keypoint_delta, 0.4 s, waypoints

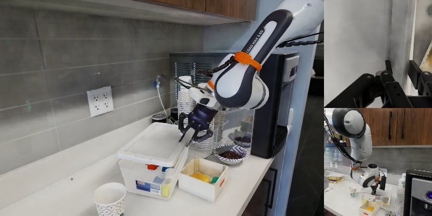R 73 340 691, -48 86 15, 80 50 -33, 26. Camera 488, -1 29 96, 100 3 0

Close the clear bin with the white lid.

R510499503507503492464479511
